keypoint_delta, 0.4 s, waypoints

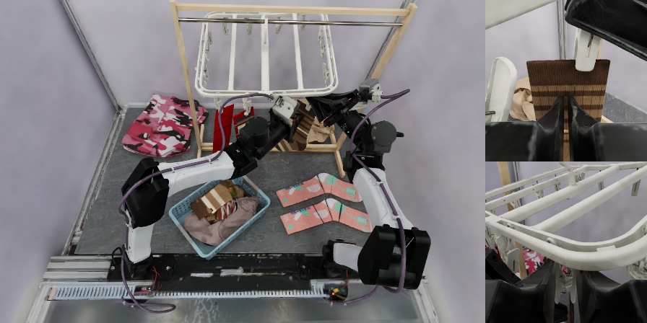R 205 466 547, -65 -39 65, 70 0 71, 18. L 183 547 550, 71 -18 68, 69 1 -72, 2. Camera 891, 2 82 57, 100 -2 0

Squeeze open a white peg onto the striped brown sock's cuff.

R500501500513500515489500490 L500495499494493504500494497
